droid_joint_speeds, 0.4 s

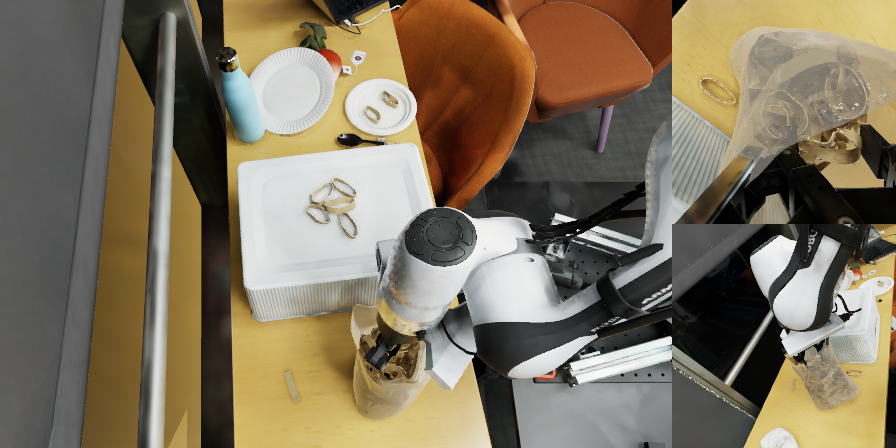R joints 11 16 3 -121 5 141 45, 577 155 194, 6 9 -99, 56 82 11, 50. Camera 656 355 1009, 2 -45 -89, -100 -4 0

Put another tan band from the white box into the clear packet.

[0.00, 0.00, 0.00, 0.00, 0.00, 0.00, 0.00, 0.89]
